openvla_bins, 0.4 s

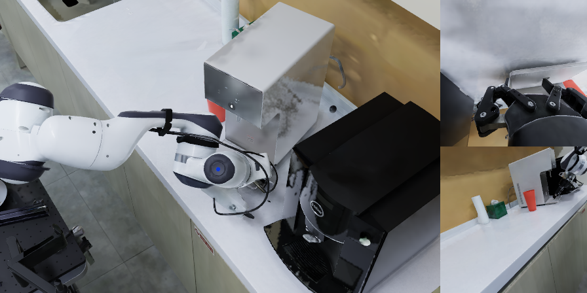R 95 73 1479, 29 6 95, -78 -57 27, 84. Camera 1193, 0 -65 -76

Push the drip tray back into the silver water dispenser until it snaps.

101 108 112 127 130 130 255
